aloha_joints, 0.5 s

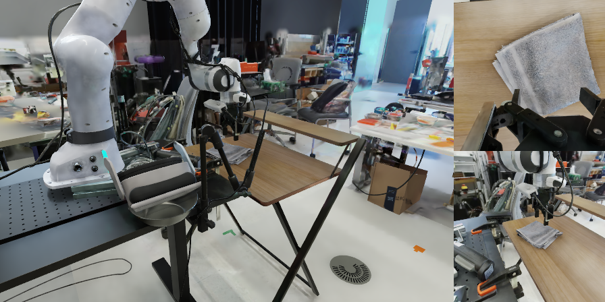R joints 9 35 2 -119 -4 155 15, 570 112 90, 1 0 -100, 0 100 0, 88. Camera -107 -871 493, 52 77 -36, 83 -56 0
[0.157, 0.620, 0.028, -2.076, -0.078, 2.700, 0.268, 1.00]

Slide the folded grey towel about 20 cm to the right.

[0.182, 0.709, 0.020, -2.052, -0.086, 2.765, 0.297, 1.00]
